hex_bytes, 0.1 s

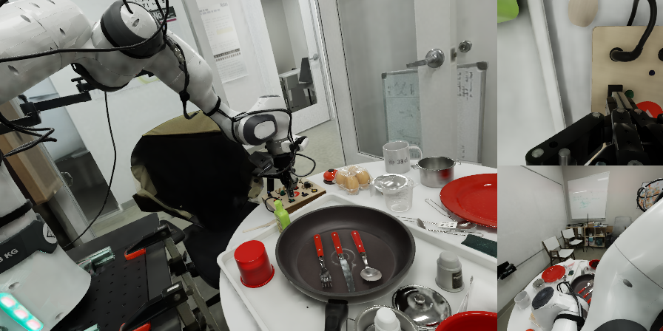R 20 454 832, -4 100 -1, -32 -1 95, 0. Camera 510, -10 35 93, 96 28 0

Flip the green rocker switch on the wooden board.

800800800800800800FFF
